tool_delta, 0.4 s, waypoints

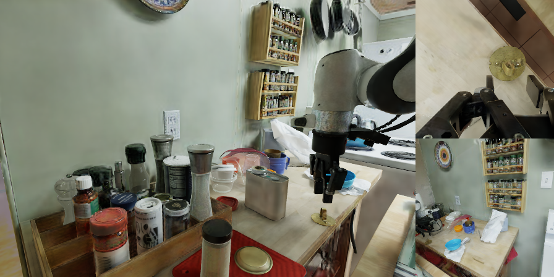R 300 252 520, 2 100 0, -4 0 -100, 44. Camera 321, 0 20 98, 100 -1 0

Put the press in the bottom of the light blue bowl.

R501506545500500502501
